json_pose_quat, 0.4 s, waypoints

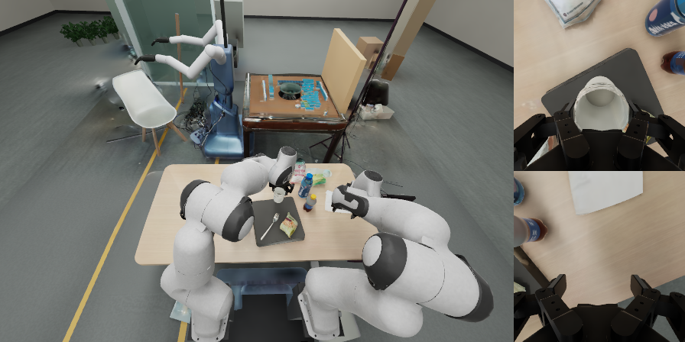R 352 -417 185, 0 0 -100, -43 -90 0, 85. L 495 -97 180, 0 0 -100, -35 -94 0, 62. Camera -108 70 1106, 63 -3 -78, -2 -100 3
{"right": {"position": [0.352, -0.417, 0.185], "rotation": [0.000, 0.976, -0.220, -0.002], "gripper": 0.085}, "left": {"position": [0.495, -0.097, 0.180], "rotation": [0.001, 0.984, -0.178, 0.001], "gripper": 0.062}}

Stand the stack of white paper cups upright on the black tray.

{"right": {"rotation": [0.000, 0.975, -0.220, -0.001]}, "left": {"position": [0.495, -0.139, 0.161], "rotation": [0.001, 0.983, -0.182, 0.001]}}
